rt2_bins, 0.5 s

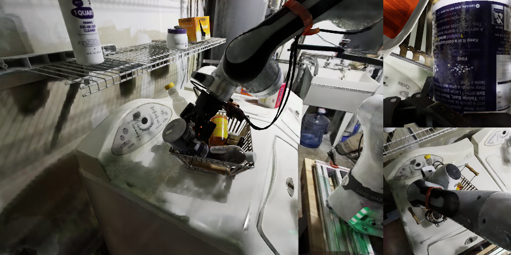R 558 190 124, 37 43 -82, -76 65 0, 85. Camera 351 608 456, 34 -78 -52, -90 -42 5

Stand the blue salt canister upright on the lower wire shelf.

0 128 128 128 128 128 129 127
